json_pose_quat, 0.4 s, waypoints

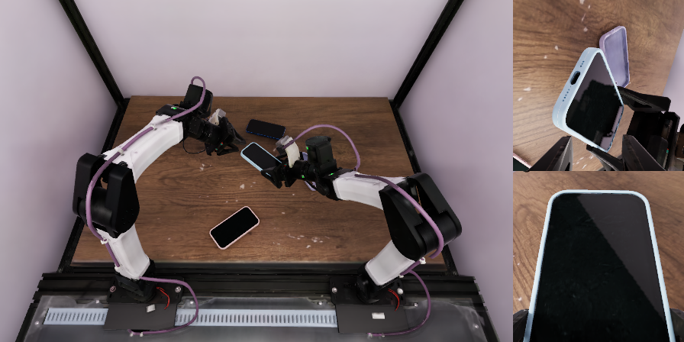R 345 -45 114, 44 77 -47, 79 -58 -21, 75. L 377 56 178, 18 -70 -69, 21 -65 73, 29. Camera -148 4 845, 54 0 -84, 1 -100 1
{"right": {"position": [0.345, -0.045, 0.114], "rotation": [0.309, -0.787, -0.338, -0.413], "gripper": 0.075}, "left": {"position": [0.377, 0.056, 0.178], "rotation": [0.394, 0.908, 0.135, 0.043], "gripper": 0.029}}

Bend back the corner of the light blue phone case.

{"right": {"position": [0.345, -0.046, 0.112], "rotation": [0.307, -0.789, -0.340, -0.409], "gripper": 0.058}, "left": {"position": [0.379, 0.048, 0.169], "rotation": [0.390, 0.911, 0.127, 0.038], "gripper": 0.028}}
